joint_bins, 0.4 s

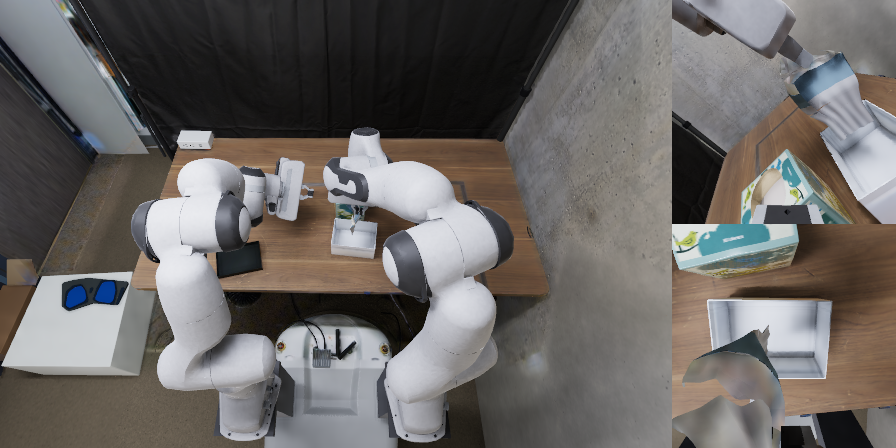R joints 22 10 -5 -122 8 117 65, 482 -85 231, -27 3 -96, -13 -99 1, 4. L joints 5 24 -6 -119 -80 111 -130, 570 80 210, 8 -94 -34, -73 18 -66, 0. Camera -148 -31 1191, 52 2 -86, 1 -100 -2

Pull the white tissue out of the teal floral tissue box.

128 145 129 126 131 148 124 0 128 128 128 128 128 128 128 0
